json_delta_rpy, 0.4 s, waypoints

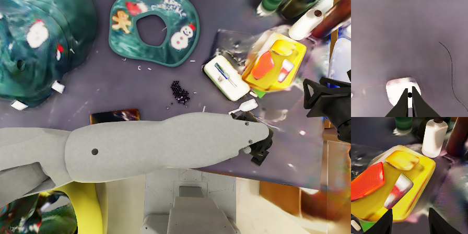R 468 -287 125, 82 7 -57, 8 -100 0, 39. L 324 -67 33, -2 0 -100, -81 59 2, 5. Camera 313 63 583, 12 3 -99, 2 -100 -3

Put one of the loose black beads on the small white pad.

{"right": {"position": {"x": 0.1, "y": 0.0, "z": 0.0}, "grip": 0.45}, "left": {"position": {"x": 7.7, "y": -2.5, "z": -8.3}, "rotation": {"roll": -0.5, "pitch": -1.2, "yaw": -0.1}, "grip": 0.00}}
